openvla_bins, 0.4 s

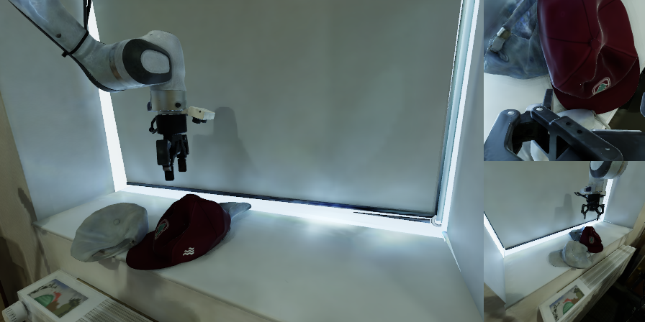R -174 40 636, 5 98 20, -11 20 -97, 88. Camera 362, -7 -97 -23

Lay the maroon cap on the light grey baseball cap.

129 130 130 128 123 128 255
